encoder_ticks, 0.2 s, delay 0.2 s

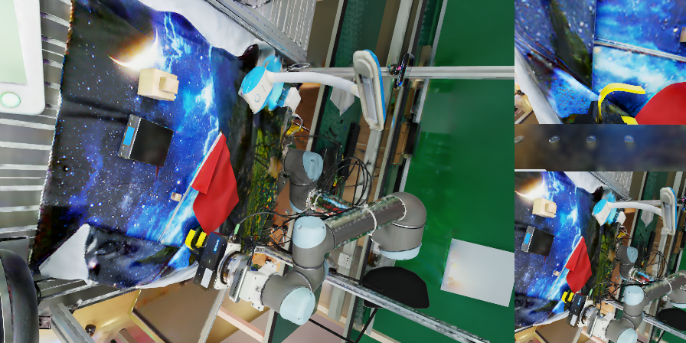R joints 18 -76 96 -111 -91 34, 503 282 61, 0 0 -100, -27 -96 0, 2. Camera 1069 -52 650, -81 10 -58, -59 -17 79
2252,1182,3145,789,1016,2435,2

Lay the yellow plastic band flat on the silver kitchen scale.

2053,1270,3033,812,1017,2237,0
